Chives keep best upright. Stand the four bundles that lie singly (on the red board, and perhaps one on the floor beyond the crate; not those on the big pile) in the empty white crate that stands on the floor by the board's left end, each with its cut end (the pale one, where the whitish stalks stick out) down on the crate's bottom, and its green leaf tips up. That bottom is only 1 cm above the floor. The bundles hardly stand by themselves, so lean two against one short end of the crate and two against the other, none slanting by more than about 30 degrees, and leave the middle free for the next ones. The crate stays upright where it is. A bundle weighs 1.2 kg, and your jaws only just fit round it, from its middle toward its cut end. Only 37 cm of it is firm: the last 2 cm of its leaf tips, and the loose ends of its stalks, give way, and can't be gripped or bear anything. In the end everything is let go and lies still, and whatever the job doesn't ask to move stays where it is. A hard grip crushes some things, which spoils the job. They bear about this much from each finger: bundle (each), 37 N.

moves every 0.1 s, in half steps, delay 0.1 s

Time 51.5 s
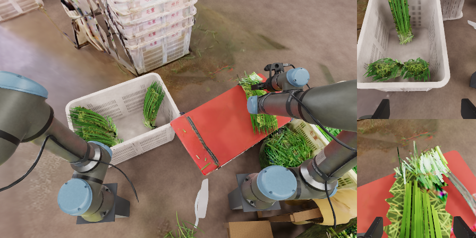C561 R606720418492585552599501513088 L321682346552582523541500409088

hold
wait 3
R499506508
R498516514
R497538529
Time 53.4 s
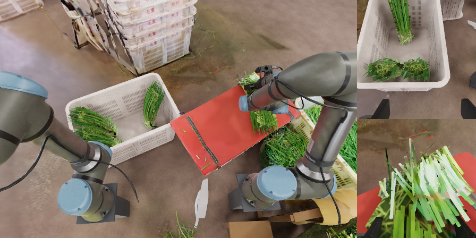C561 R604741434493585553599500513088 L321682346552582523541500409088

R504510452
R507500434
R508494437
R508492447
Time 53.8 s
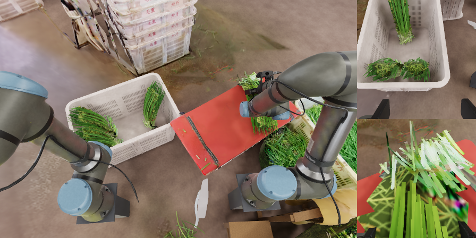C561 R605742426493585553599500512088 L321682346552582523541500409088

R507494457
R505494467
R505492467
R503492476
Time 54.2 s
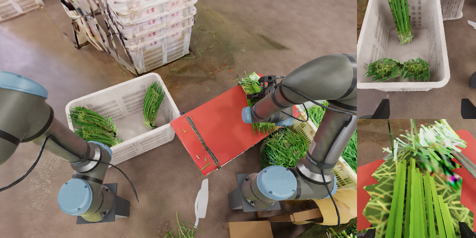C561 R606742418493585553599500512088 L321682346552582523541500409088

R503494482
R501498492500500500460
R500498496500500500460
R500500500500500500460
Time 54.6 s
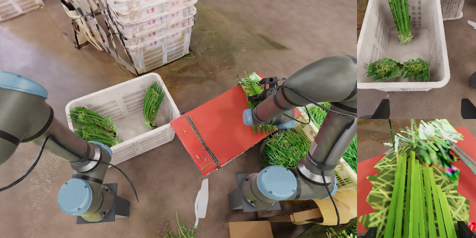C561 R607741415493585553599500512086 L321682346552582523541500409088

R500500500500500500460
R500500500500500500460
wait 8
R500492500
R500484500
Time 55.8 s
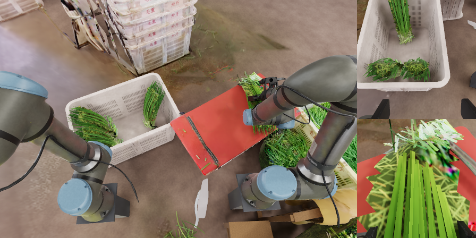C561 R607741415493585552599500512086 L321682346552582523541500409088

R500460500
R499440502
R499412502500494500490
R498398504500490500490
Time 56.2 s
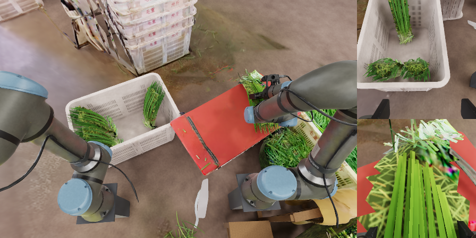C561 R607734414493585552599500513086 L321682346552582523541500409088

R487390501498476499490
R474396500496468498490
R448418496494458498490
R429436495494456498490
